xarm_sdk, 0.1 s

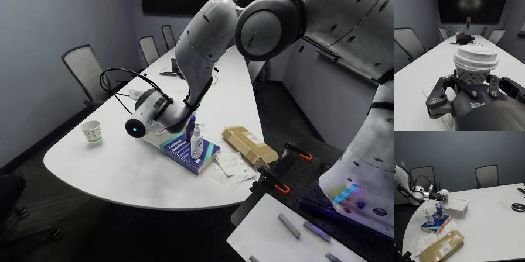R 781 105 186, 67 -69 -27, -72 -69 0, 77. Camera 90 546 607, 56 -59 -57, -71 -71 4
arm.set_servo_cartesian([781.4, 105.4, 185.6, 179.1, -74.3, -45.2])
arm.set_gripper_position(742)

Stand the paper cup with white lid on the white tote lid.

arm.set_servo_cartesian([790.2, 111.4, 162.4, 180.5, -74.1, -45.1])
arm.set_gripper_position(753)
